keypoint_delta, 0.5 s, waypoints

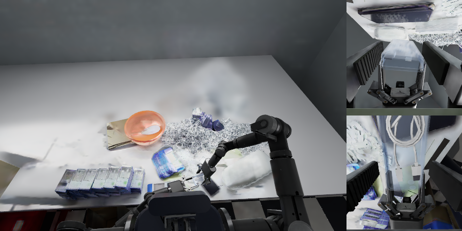R 174 1174 488, -23 97 -4, 34 5 -94, 73. L 143 1199 475, 90 24 37, -39 2 92, 58. Camera 1280, -1 74 67, 100 1 0

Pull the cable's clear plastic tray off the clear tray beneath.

R512502504499501505502501496 L501496501506500486494501516
